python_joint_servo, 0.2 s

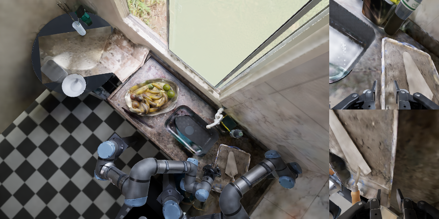R joints -108 -144 -43 -123 86 -48, 562 -648 102, -63 13 -76, 36 -82 -44, 35. L joints -148 -135 -81 -24 122 -82, 438 -381 98, 68 -9 -73, 36 -83 43, 35. Camera 381 89 1382, 10 9 -99, 66 -75 0
right.servo_j([-1.878, -2.516, -0.753, -2.145, 1.504, -0.830])
right.gripper.move(0.035)
left.servo_j([-2.585, -2.353, -1.411, -0.414, 2.129, -1.424])
left.gripper.move(0.035)

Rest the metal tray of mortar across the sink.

right.servo_j([-1.878, -2.515, -0.766, -2.133, 1.503, -0.829])
left.servo_j([-2.585, -2.359, -1.408, -0.410, 2.129, -1.423])
